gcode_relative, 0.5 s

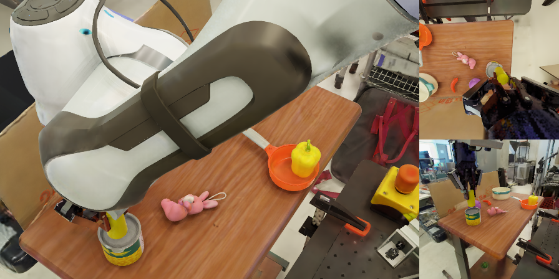R 551 176 128, -4 2 -100, -2 100 2, 30. Camera 218 385 743, 39 -50 -77, -79 -61 0

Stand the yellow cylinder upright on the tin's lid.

G91 G1 X0.5 Y-0.4 Z1.2 A-0.1 B0.0 C-0.1 S0.0
